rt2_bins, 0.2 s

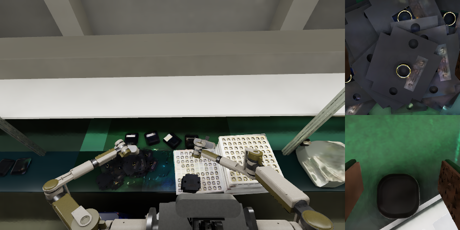R 666 -176 50, 47 -36 -81, -41 -90 16, 60. L 529 419 136, 22 0 -98, -1 -100 0, 83. Camera -48 70 1342, 62 3 -79, 1 -100 -3

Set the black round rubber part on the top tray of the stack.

0 128 128 120 128 128 128 73 128 128 128 128 128 128 0
